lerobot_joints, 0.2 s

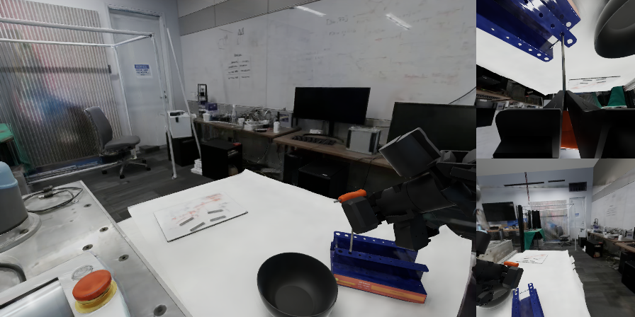R joints 13 95 68 -17 14 -163, 455 59 189, 72 -9 -68, 16 99 3, 2. Camera 234 530 490, 78 -53 -34, -57 -82 -2
{"j1.pos": 12.9, "j2.pos": 95.3, "j3.pos": 67.7, "j4.pos": -17.3, "j5.pos": 14.5, "j6.pos": -163.2, "grip.pos": 3}

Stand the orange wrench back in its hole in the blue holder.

{"j1.pos": 12.9, "j2.pos": 95.4, "j3.pos": 67.0, "j4.pos": -16.4, "j5.pos": 14.5, "j6.pos": -163.5, "grip.pos": 0}
